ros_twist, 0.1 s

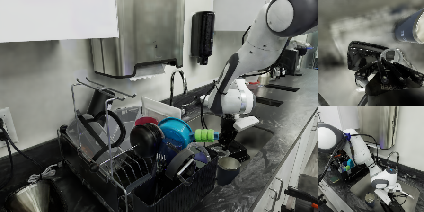R 485 -358 76, 1 0 -100, 35 94 1, 8. Camera 234 523 620, 55 -75 -35, -81 -59 -1

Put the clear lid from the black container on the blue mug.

twist: {linear: {x: -0.013, y: 0.011, z: 0.148}, angular: {x: 0.11, y: 0.23, z: 0.01}}
gripper: {position: 0.000}
